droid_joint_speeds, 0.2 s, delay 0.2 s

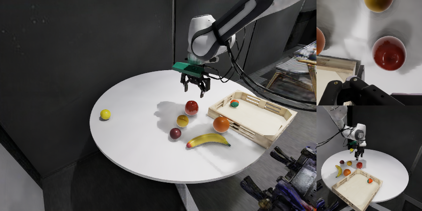R joints -12 37 14 -99 -12 134 87, 671 2 121, 0 0 -100, 98 19 0, 88. Camera 207 530 533, 68 -46 -57, -58 -81 -4

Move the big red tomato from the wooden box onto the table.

done
